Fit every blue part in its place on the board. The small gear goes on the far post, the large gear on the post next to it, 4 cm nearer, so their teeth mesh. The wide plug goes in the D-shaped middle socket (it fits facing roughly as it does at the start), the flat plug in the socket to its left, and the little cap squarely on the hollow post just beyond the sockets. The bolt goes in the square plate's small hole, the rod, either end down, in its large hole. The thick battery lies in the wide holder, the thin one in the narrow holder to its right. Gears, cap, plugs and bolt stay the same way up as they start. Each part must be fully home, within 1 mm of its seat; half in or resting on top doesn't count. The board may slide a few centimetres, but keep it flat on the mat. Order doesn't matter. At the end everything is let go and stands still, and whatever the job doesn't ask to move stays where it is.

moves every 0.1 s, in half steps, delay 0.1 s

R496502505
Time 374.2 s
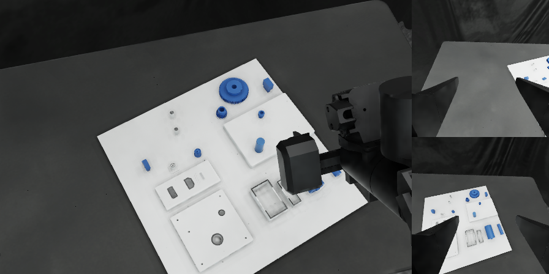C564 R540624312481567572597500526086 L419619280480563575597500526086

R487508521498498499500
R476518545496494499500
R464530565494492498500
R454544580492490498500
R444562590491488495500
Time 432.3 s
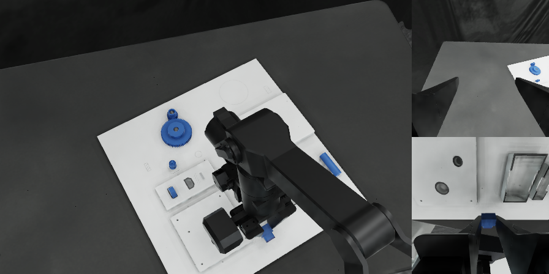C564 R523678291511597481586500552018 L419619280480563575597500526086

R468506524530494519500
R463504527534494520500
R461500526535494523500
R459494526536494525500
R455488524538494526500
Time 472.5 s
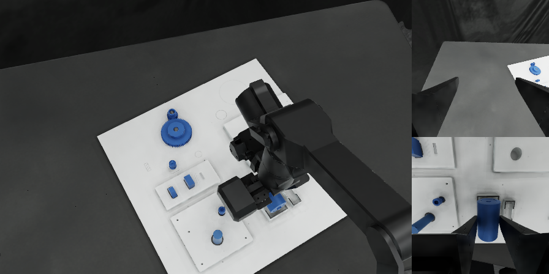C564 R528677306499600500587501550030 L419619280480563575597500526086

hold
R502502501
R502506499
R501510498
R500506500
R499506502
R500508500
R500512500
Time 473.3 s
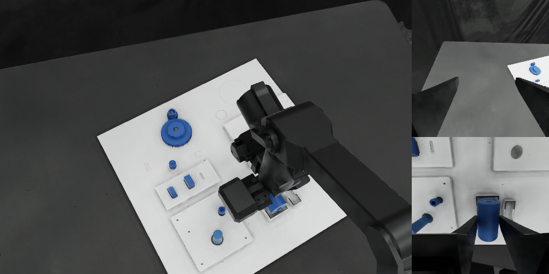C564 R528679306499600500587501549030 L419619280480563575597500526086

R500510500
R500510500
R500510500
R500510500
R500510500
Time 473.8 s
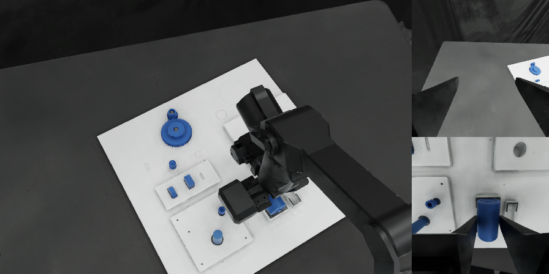C564 R528681306499600500587501549030 L419619280480563575597500526086

R500512500
R500510500
R500510500
R500510500
R501510498
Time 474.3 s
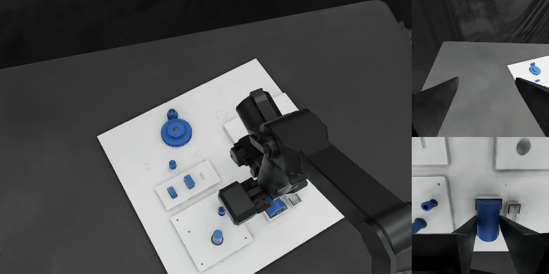C564 R528683306499600500587501549030 L419619280480563575597500526086

R501508498
R501506498
hold
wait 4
R500502500500500500514
R500502500500500500508
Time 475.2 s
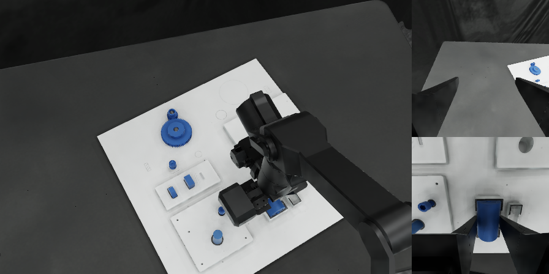C564 R528684306499600501587500549034 L419619280480563575597500526086

R501480498
R499460498498500499495
R505454506
R510466507
R508484507
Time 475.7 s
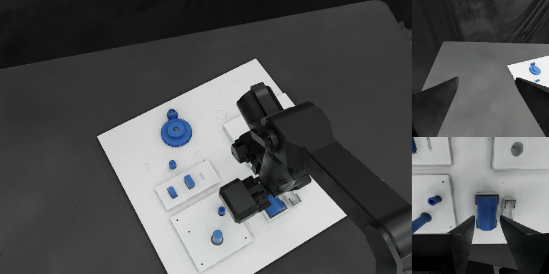C564 R529678306500600499587500549038 L419619280480563575597500526086

R505492504
hold
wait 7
R514504515
R554510545502498501500
R603518574502496499500
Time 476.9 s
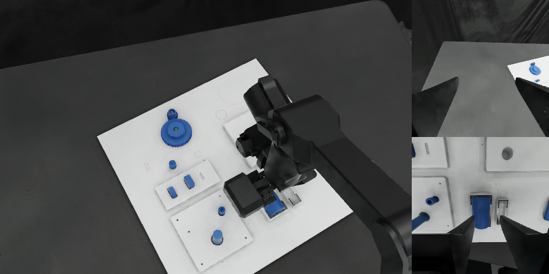C564 R533677310499600500587500550038 L419619280480563575597500526086

R638524584
R640526570501496498500
R600518544
R541508518
R506502502
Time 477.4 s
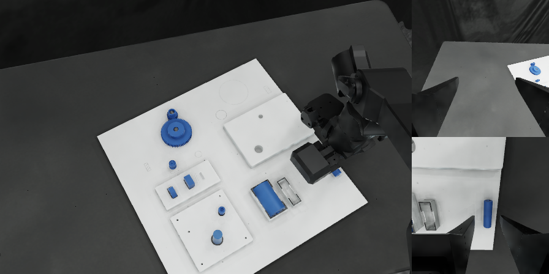C564 R560682325500600501585500552038 L419619280480563575597500526086

hold
hold
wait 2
R500508500500502500489
R500514500498502499489
R500516500
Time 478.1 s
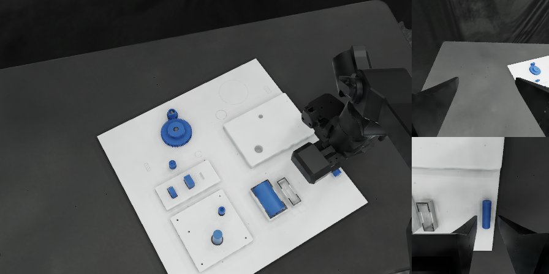C564 R559684324500600501586500552022 L419619280480563575597500526086

R500514500500500500505
R502512499
R500510500
R500506500500500500481
R500504500500500500481
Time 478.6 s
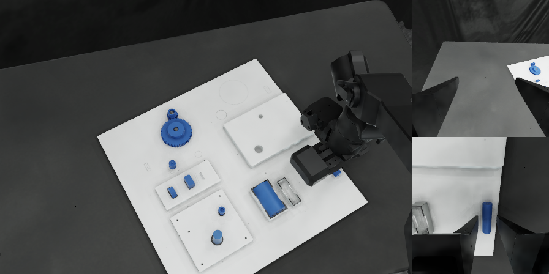C564 R559686324500600501586500551015 L419619280480563575597500526086

R501502498500500500494
hold
R500492500
R498484499
R495478496
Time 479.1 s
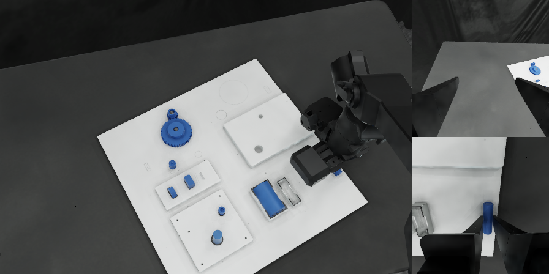C564 R559685324500600501586500551012 L419619280480563575597500526086

R492474493
R493484496
R498494499
hold
hold
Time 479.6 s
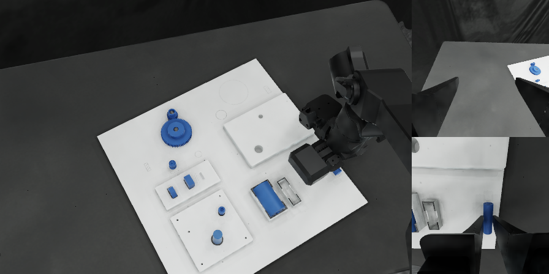C564 R558682323500600501586500552012 L419619280480563575597500526086

hold
R472498488
R414496454499502502500
R371496420499504502500
R393498425
R452498463
R492498493
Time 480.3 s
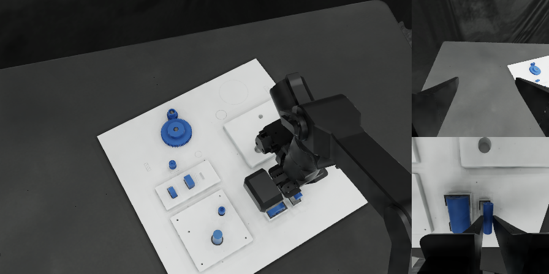C564 R537681310500600500587500550012 L419619280480563575597500526086

hold
hold
hold
R500504500
R500508500
R501510498
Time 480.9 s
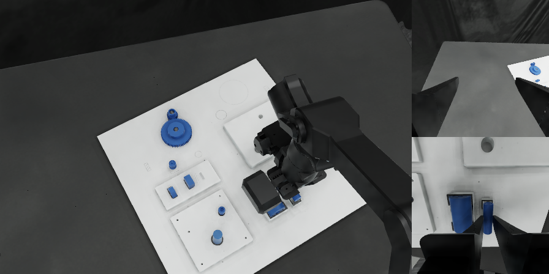C564 R538682310499600501587500550012 L419619280480563575597500526086

R501506498
R501508498
R500508500
R500510500
R501510498
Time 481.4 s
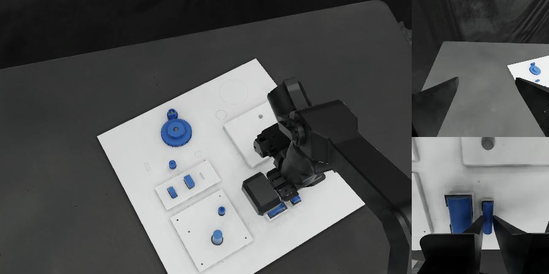C564 R538683310499600501587500550012 L419619280480563575597500526086

R501510498
R500510500
R500510500
R501510498
R501508498
